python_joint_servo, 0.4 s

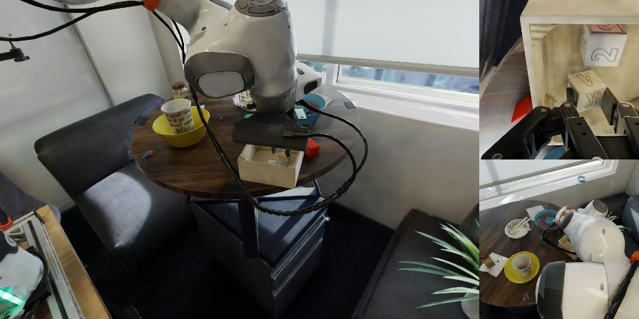R joints -29 23 0 -111 27 144 -73, 606 -286 39, 30 13 -94, -40 92 0, 33. Camera 214 -579 393, 52 60 -61, 69 -71 -12
arm.servo_j([-0.501, 0.401, 0.003, -1.935, 0.478, 2.515, -1.283])
arm.gripper.move(0.033)

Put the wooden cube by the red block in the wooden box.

arm.servo_j([-0.502, 0.362, 0.000, -1.954, 0.485, 2.494, -1.283])
arm.gripper.move(0.048)
